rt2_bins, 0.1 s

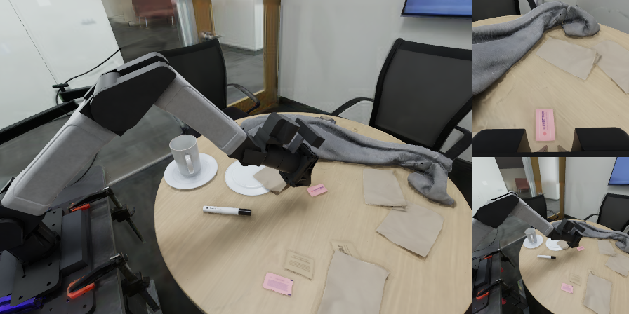R 602 -97 68, 79 -20 -57, -24 -97 1, 12. Camera 239 -413 535, 35 70 -62, 86 -50 -8

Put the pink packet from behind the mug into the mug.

0 129 129 124 129 131 129 74
